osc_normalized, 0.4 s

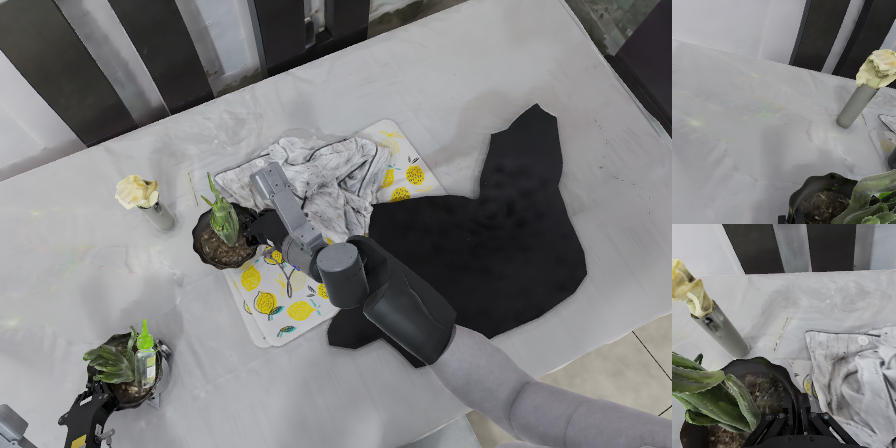R 554 67 102, 75 34 -57, 24 -94 -24, 7. L 399 389 98, 81 -14 -58, 2 -96 26, 8. Camera 194 68 973, 31 -14 -94, -42 -91 0

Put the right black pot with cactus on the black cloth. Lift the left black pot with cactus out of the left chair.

[0.003, 0.002, 0.130, 0.005, -0.005, 0.003, 1.00, 0.003, 0.001, 0.123, 0.001, -0.005, 0.000, 1.00]
